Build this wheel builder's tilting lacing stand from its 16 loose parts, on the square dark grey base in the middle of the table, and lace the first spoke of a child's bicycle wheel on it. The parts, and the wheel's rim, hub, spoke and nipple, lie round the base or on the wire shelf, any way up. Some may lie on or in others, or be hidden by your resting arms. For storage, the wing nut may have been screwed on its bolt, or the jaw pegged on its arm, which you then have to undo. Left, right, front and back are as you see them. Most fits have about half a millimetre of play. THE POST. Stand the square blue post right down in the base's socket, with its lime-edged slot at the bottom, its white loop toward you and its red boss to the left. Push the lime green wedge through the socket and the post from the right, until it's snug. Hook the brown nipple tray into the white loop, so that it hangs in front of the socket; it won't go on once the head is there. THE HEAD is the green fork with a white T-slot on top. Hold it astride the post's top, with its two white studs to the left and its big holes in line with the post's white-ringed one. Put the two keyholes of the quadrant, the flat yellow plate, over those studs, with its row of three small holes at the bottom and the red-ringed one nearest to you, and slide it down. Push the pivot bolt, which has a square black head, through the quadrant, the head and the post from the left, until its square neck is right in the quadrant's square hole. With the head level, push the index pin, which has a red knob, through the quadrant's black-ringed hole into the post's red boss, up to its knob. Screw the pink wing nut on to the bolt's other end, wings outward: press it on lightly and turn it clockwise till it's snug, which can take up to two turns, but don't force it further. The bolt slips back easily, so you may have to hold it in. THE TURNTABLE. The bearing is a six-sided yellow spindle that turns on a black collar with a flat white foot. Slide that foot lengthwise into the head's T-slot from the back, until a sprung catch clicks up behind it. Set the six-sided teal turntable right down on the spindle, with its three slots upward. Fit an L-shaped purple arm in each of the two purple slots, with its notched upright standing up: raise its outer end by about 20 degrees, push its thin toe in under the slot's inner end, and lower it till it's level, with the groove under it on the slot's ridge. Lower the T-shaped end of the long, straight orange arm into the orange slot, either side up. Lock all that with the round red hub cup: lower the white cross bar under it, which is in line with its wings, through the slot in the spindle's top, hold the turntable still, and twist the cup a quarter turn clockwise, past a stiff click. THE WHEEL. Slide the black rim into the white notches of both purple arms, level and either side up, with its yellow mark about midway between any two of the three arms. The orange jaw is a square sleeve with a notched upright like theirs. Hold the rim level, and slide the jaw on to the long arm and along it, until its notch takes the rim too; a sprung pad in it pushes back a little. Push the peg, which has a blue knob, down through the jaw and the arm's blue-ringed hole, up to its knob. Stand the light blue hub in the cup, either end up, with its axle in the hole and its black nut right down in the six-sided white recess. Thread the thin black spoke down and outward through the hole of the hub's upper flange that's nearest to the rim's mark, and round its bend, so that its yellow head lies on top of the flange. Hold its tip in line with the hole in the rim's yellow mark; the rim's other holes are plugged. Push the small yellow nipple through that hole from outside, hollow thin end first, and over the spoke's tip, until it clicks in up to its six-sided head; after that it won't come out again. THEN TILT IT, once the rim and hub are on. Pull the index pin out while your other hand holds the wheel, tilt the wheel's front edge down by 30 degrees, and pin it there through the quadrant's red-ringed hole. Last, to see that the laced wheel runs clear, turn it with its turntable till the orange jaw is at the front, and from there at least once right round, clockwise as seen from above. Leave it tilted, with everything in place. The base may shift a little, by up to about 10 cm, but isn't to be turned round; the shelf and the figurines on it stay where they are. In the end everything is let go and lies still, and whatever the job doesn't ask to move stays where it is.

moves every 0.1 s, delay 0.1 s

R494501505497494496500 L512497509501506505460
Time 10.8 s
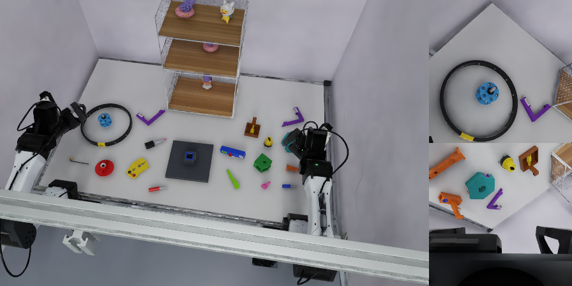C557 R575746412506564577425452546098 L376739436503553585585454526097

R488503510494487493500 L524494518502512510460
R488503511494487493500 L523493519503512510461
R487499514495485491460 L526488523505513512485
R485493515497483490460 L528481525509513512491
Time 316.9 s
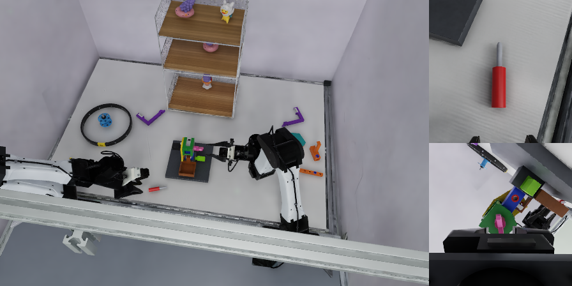C557 R492773420401500510492557418034 L433790388563577512520499402032

L523506505502501494500
L522500505502501493500
L521495505502501492500
L517496503502501494500
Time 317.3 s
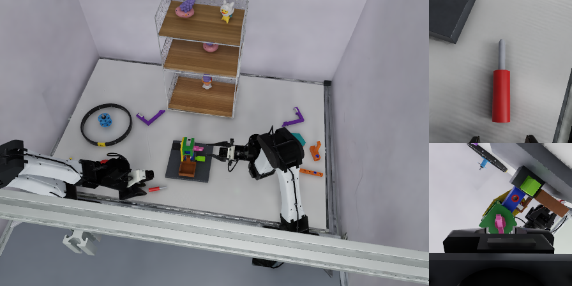C557 R492773420401500510492557418034 L436796389561578512520499402032

L513500502501501496500
L511501502501501497500
L510502501
L509502501500501498500
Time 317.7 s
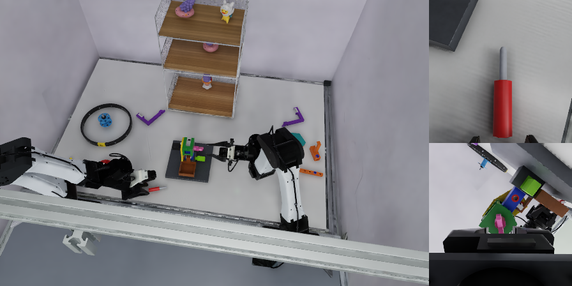C557 R492773420401500510492557418034 L438797389562578512520499402032

L509500501
L508498501
L508495501501501497500
L507495500501501497500
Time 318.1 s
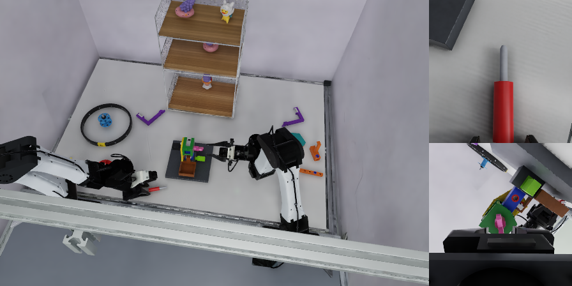C557 R492773420401500510492557418034 L438799389561578512520499402032

L507495500501501497500
L507495500501501497500
L507496500501501497500
L506497500
L504498500
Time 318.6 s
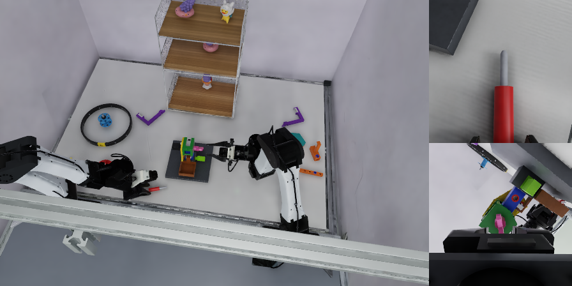C557 R492773420401500510492557418034 L439798389562577512520499402032

L503498500
L502498500
hold
hold
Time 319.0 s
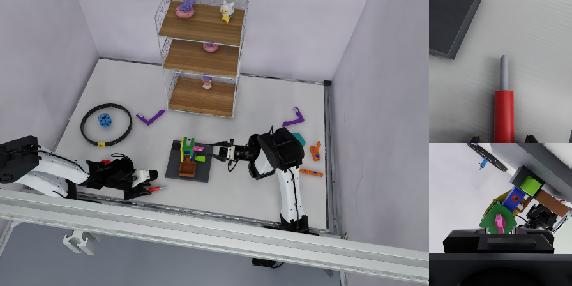C557 R492773420401500510492557418034 L440798390563577512520499402032

L496503498499501503468
L490508495498502506468
L492493496498505507483
L493478495498508508487
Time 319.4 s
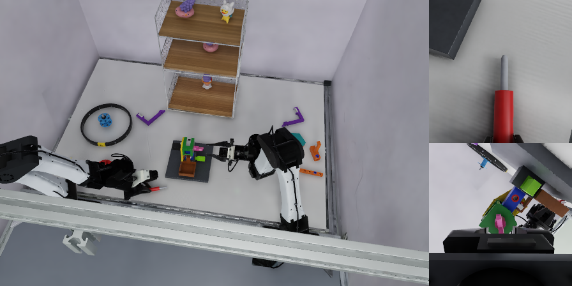C557 R492773420401500510492557418034 L440798390563577512520499402014

L494472495498509507487
L501473508499512505487
L503485518499515507490
L506493526499518508490
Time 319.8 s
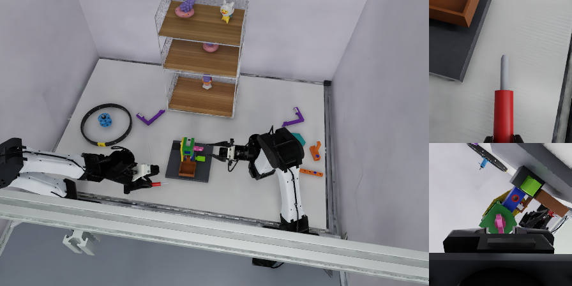C557 R492773420401500510492557418034 L442787392563577509513500401014

L506496516499517506490
L505495516499517502490
L504495519498516501490
L504495531498514500490
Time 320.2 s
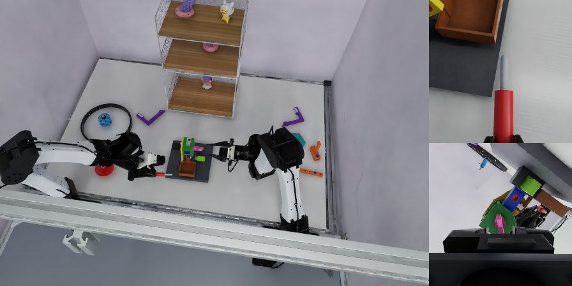C557 R492773420401500510492557418034 L445786401561580503502502400014

L504495525498512500490
L502496522498511499490
L500497518497510498490
L500497521496508498490
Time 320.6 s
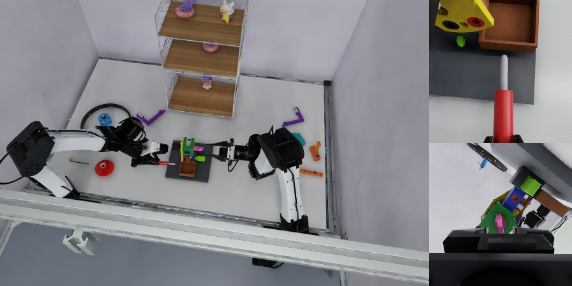C557 R492773420401500510492557418034 L447784413561579499496503400014

L499498519496507498490
L500497513496507498490
L499498505496506499490
L502498501496505499490
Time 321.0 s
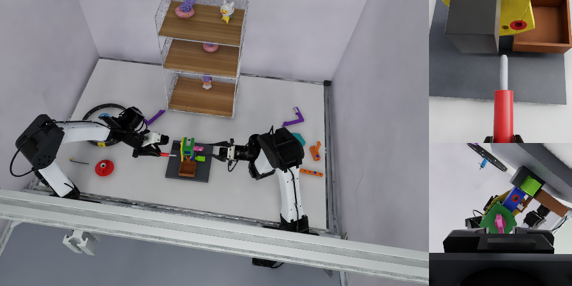C557 R492773420401500510492557418034 L448784422563578498493503400014

L504499498496504499490
L506499498496503499490
L506499499496503499490
L507498499496503499490
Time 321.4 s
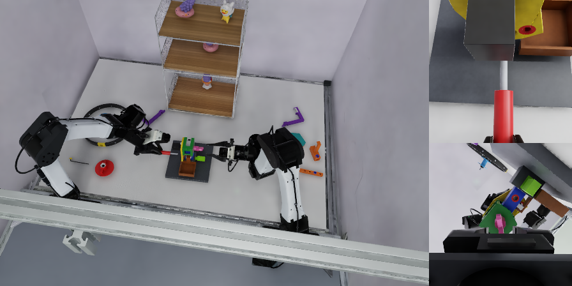C557 R492773420401500510492557418034 L449784423563578496491503400014

L508497500496502499490
L507498498496502499490
L504498496496502499490
L502499494496502500490
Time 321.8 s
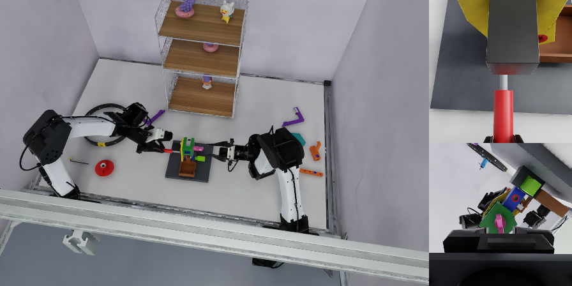C557 R492773420401500510492557418034 L451784425563577496491503400014

L502498494496502499490
L502498494496502499490
L501498494496502500490
L501498494497502500490
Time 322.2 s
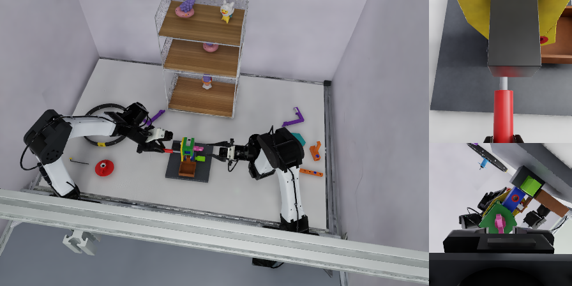C557 R492773420401500510492557418034 L452784425564577495490502400014

L500499494497501500490
L498501495
L498501497
L498502498
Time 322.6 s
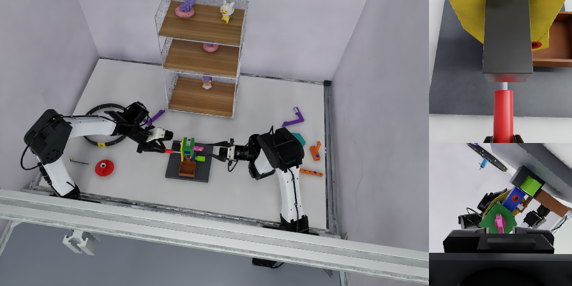C557 R492773420401500510492557418034 L452783424564576493489500401014

L498501499
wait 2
L500501501508500499490
L501500504516501498490
L501498508524500496490
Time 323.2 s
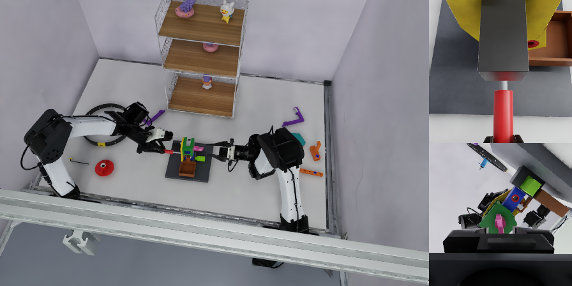C557 R492773420401500510492557418034 L452784424564577493489500401014

L504491514531500495490
L507485519535498493490
L508483522536497492490
L507484520535497493490
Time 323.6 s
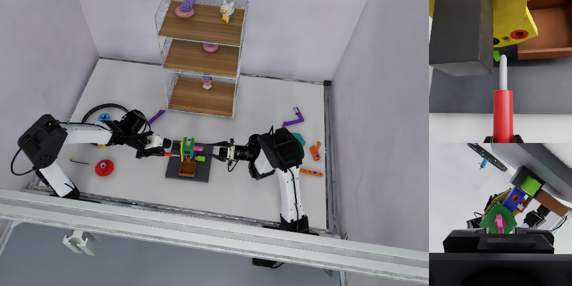C557 R492773420401500510492557418034 L451785422565575506487519403014

L506484519535496493490
L506482518534496493490
L506480517534496492490
L505479516533495492490
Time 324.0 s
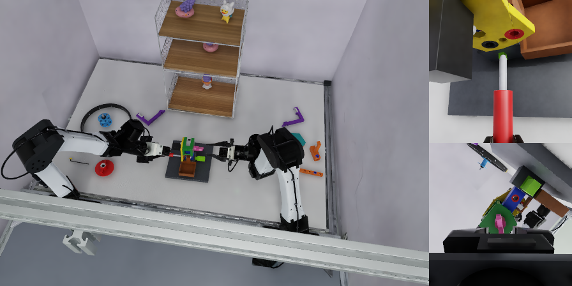C557 R492773420401500510492557418034 L452786422568570523487543410014

L505479515533495491490
L504480514532495491490
L504479513531496491490
L503481514527495492490
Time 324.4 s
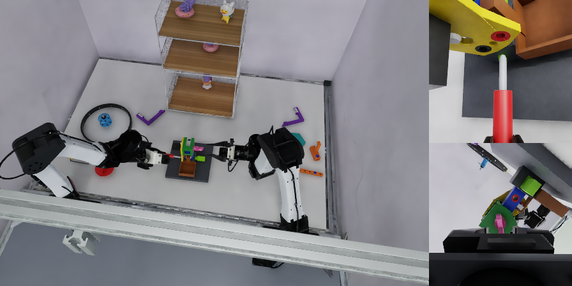C557 R492773420401500510492557418034 L452786422570561537487562423014

L502486512523495494490
L500490511519495496490
L499492509517496496490
L499490509514496496490
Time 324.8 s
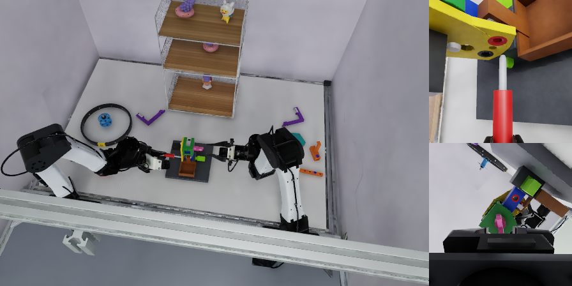C557 R492773420401500510492557418034 L453786422572553546488574434014

L499489510511495496490
L499487510508495496490
L499488509507495496490
L498490508506496497490
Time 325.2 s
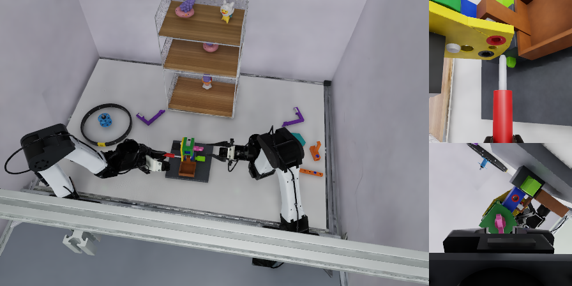C557 R492773420401500510492557418034 L453786422572550548488577438014

L498490508506496497490
L499491507505496497490
L499493505504497498490
L500496503502498498490
